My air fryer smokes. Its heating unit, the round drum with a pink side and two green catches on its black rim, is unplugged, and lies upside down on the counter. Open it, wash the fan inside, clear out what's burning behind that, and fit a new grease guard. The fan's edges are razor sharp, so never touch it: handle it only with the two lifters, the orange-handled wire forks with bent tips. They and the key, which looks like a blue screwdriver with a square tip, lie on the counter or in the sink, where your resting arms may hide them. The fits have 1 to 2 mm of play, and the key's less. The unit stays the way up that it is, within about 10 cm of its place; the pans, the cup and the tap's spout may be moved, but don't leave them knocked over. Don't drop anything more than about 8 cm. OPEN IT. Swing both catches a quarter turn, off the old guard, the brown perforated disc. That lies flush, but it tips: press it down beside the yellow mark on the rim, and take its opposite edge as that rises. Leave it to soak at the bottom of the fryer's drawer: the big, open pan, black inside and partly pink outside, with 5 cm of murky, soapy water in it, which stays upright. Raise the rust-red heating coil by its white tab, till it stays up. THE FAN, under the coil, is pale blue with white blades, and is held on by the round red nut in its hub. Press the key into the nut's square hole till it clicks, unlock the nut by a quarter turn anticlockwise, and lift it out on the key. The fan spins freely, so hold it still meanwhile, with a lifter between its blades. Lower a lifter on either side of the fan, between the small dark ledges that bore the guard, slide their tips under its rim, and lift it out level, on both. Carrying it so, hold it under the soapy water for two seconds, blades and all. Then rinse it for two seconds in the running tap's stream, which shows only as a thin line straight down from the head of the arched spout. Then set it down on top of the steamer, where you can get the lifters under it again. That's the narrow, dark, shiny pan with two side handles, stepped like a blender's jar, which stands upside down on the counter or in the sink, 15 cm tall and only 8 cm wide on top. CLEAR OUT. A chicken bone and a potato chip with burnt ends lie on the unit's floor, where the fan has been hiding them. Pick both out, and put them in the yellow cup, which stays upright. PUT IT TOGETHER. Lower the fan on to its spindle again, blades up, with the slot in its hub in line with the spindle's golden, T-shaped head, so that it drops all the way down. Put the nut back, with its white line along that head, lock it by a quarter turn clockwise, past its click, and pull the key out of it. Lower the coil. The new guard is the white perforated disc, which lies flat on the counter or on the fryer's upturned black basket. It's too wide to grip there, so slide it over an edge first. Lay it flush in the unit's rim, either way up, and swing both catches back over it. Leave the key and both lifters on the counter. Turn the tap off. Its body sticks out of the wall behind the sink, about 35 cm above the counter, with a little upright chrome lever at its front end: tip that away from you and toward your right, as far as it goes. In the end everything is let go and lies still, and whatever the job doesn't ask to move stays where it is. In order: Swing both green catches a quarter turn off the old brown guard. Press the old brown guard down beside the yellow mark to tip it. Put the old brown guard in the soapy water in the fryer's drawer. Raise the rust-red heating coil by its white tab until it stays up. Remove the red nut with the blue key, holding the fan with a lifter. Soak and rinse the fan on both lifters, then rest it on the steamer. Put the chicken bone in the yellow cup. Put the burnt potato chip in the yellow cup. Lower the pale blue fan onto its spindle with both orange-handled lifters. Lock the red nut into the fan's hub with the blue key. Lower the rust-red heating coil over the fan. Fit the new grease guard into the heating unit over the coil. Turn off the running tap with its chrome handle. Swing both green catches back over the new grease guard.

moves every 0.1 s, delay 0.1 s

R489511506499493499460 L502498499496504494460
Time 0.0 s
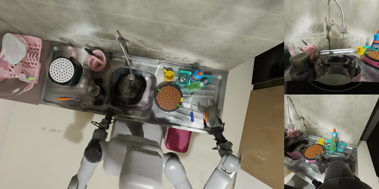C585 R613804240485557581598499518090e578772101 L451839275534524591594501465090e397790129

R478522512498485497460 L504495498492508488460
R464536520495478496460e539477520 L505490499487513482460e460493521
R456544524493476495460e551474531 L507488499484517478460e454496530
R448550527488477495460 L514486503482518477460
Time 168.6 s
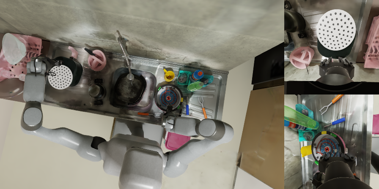C585 R549852260508592539478539411033e583699228 L347830345508592538401503516033e361727235

R483490522495531510500 L499497544521479488500
R479488526495534512500e497498500 L497495540523478487500
R479488526494534513500e495497501 L498494535524478486500
R480486528494533514500 L494494514524478483500
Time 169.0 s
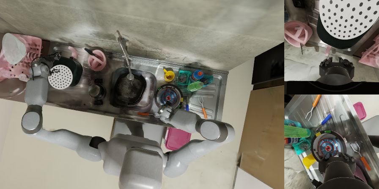C585 R543849266509596525435525428031e585699227 L345827362507574566403519489030e355741228

R481485529494534515500 L491494495524479482500
R480484529494534516500 L492495471519483482500
R489490520497520509500 L500491476511492488500
R489490519497519510500 L491479468512491488500e513551449
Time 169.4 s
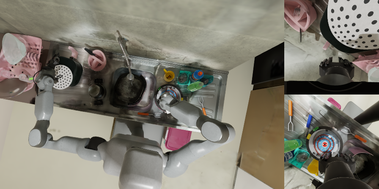C585 R536843275498599514407504464031e586699226 L340829357501554584415545472030e351773206

R483487518492527515500 L489480452510492489500e513531442
R480481528492533518500e506504498 L485500432505493488500
R479478531491532519500 L488497434504495489500
R479476530490531520500 L490493436505496489500e517501440
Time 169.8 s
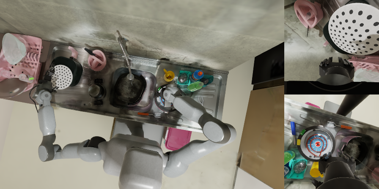C585 R528837282480598507402480502031e588701226 L334824336500545590427561469030e357789183

R478473532488530520500 L492498435504497488500e516487441
R478471531486529520500 L491502434503498488500
R477466534485528520500e512518506 L493506433504499485500
R477464534483527521500e515523507 L494509434506499483500e519477453
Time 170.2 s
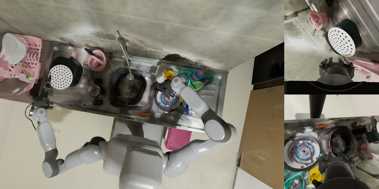C585 R517825294454589503422459548031e590703227 L331824310505539592441576471030e365789161

R473458537482525523500 L498517441510499478500e513475464
R475457539480524522500 L500529444511500474500
R476455541479522523500e508531516 L506538463512501471500
R476455541479520523500e510538517 L507535482514500471500e495512513
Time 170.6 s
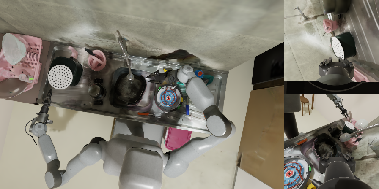C585 R506807308429570502460458582031e593711231 L332830288516520597470594486030e371785148

R477454543478519526500 L510527497512501477500e486504520
R479455543478518527500 L507528498507501483500
R482460544477516526500 L503515500504500491500
R482463542476513526500 L500507501e488488508
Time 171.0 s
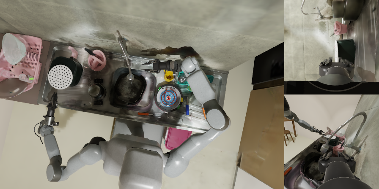C585 R498787325409540506497479598031e595725237 L336839286521499598500600501030e369789154

R476475534482509520500 Le484477507
R469488525487506513500 L502504499
R465498512493503506500 L501504498
R466504505498500502500e488511512 Le491487505
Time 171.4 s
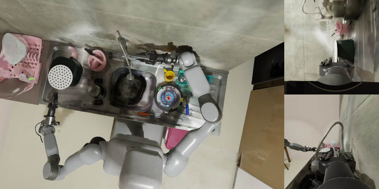C585 R489777337402518512513503599031e591734245 L335840286520498598501600502030e366786156

R480505500e494509507 Le490486506
R491503499 L502502500
R500502501 L500502498
hold
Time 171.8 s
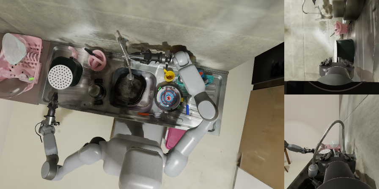C585 R482778338402517511512504599031e588737247 L335840286520498598501600501030e364784157

hold
hold
hold
hold
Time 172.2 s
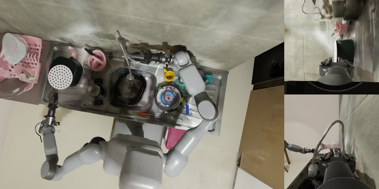C585 R482778338402517511512504599031e588737247 L335840286520498598501600501030e364783157

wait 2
R486503500 L502501511
R473506500 L504502523501500500500
R467507497 L506500527
R468506497 L505499524e488496519
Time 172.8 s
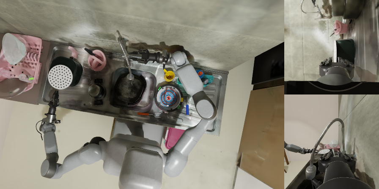C585 R476780339402517512513504599031e586737249 L337841291520498598501600502030e363784160

R473505499 L504499520e487492519
R476504500 L506501519
R486502500 L503502510
R494500500 L501499505
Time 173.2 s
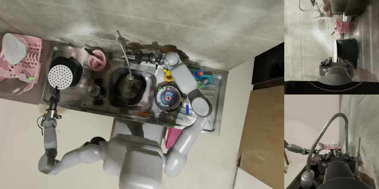C585 R467782339402518511512505599031e581738252 L338841299520498598501600502030e359783166

hold
hold
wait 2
R499500500500500500469 L500500500501500500470
R500500500500500500469 L500500500501500500470
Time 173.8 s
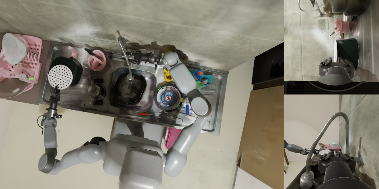C585 R466782339402517511512504599026e580738252 L338840299520497598501600503025e359783167

R500500500500500500480 L500501500500500500480
R500500499500500500488
R500500499500500500488
R500500499500500500488
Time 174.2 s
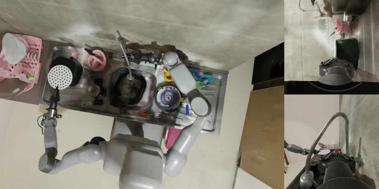C585 R466782339402517511512504599014e580738252 L338840300520497598501600503005e359784167

R504498502 L501495501
R508496504 L501490502
R512495506 L501485502
R515496508 L500482501e494483499
R517498509 L500481501e494481500
